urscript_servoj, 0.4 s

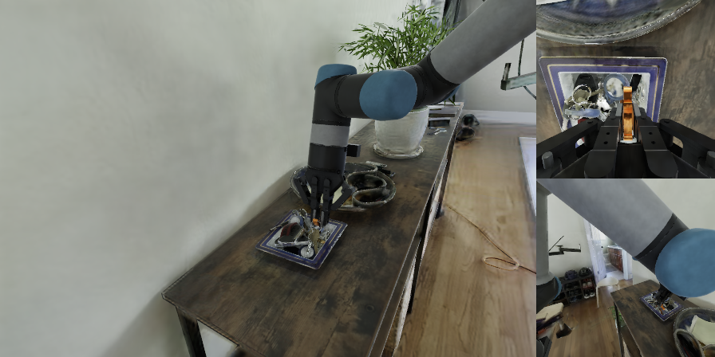R joints -207 -71 113 -124 -76 60, 531 -50 61, -1 27 -96, -100 -4 -1, 9. Camera 299 435 410, 54 -73 -43, -82 -56 -8
servoj([-3.6065, -1.2416, 1.9743, -2.1717, -1.3254, 1.0510])
rq_move(227)

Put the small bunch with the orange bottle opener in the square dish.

servoj([-3.6070, -1.2386, 1.9743, -2.1716, -1.3254, 1.0498])
rq_move(186)
